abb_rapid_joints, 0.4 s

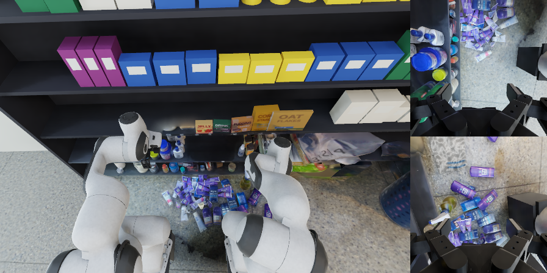R joints -14 -32 -11 -166 -10 130 39, 275 -357 180, -9 0 -100, -98 17 9, 85. L joints 1 -42 0 -153 -1 112 44, 334 231 319, 2 -2 -100, -100 -3 -2, 85. Camera -165 -40 1250, 56 0 -83, -1 -100 0
T_ROB_R: MoveAbsJ [-13.7,-31.6,-10.9,-166.1,-10.0,129.5,38.8], vmax, fine, tool0;
T_ROB_R: g_MoveTo 84.9;
T_ROB_L: MoveAbsJ [0.9,-41.6,0.0,-152.7,-1.0,112.4,44.3], vmax, fine, tool0;
T_ROB_L: g_MoveTo 84.9;

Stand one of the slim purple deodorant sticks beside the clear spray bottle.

T_ROB_R: MoveAbsJ [-17.5,-25.1,-13.8,-166.8,-12.9,135.6,38.0], vmax, fine, tool0;
